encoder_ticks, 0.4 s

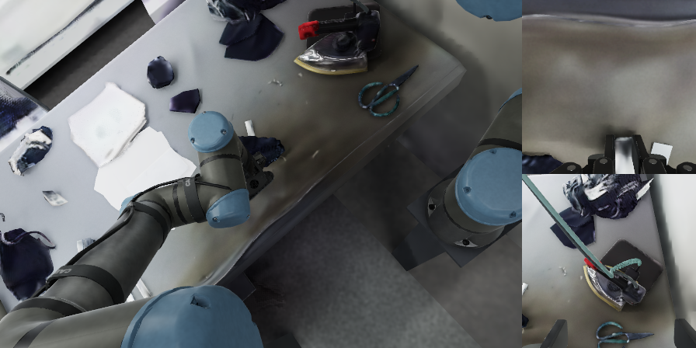R joints -73 -54 -111 -79 82 16, 374 -373 428, 48 -2 -88, -2 -100 2, 88. L joints -113 -103 -129 -37 92 151, 351 20 15, -1 3 -100, -9 100 3, 17. Camera -1 -1 864, 39 -2 -92, -56 -80 -22
1221,1430,781,1155,2982,2227,88,759,874,579,1627,3090,3768,17

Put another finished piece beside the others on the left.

1221,1430,781,1155,2982,2227,88,758,892,585,1604,3090,3767,0
